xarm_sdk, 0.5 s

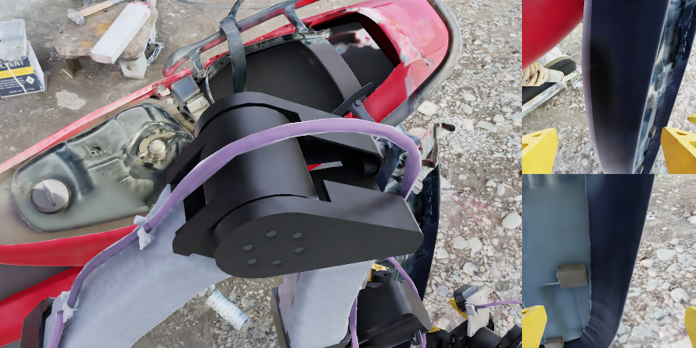R 262 -320 252, 71 52 -46, 56 -83 -8, 93. L 210 -83 533, 85 -19 -49, -18 -98 5, 68. Camera -118 36 1125, 64 1 -76, 4 -100 1
right.set_servo_cartesian([262.1, -320.2, 252.0, -170.4, -61.9, 25.4])
right.set_gripper_position(850)
left.set_servo_cartesian([210.3, -83.1, 533.5, 173.8, -60.5, -5.2])
left.set_gripper_position(622)

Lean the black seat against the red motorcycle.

right.set_servo_cartesian([262.7, -320.8, 252.1, -171.1, -62.0, 26.0])
left.set_servo_cartesian([240.5, -101.0, 514.5, 184.6, -57.9, -6.2])
left.set_gripper_position(618)
